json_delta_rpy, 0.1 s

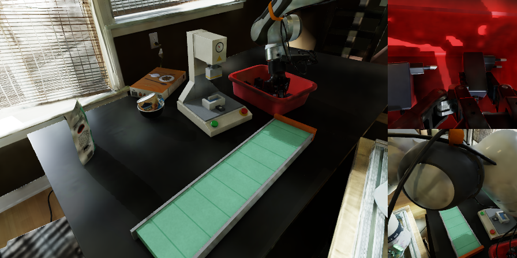R 429 -398 52, -34 30 -89, 35 92 17, 28. Camera 191 502 535, 51 -63 -59, -80 -60 -4

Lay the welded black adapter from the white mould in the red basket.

{"arm": {"position": {"x": 0.5, "y": 0.0, "z": 0.1}, "grip": 0.01}}
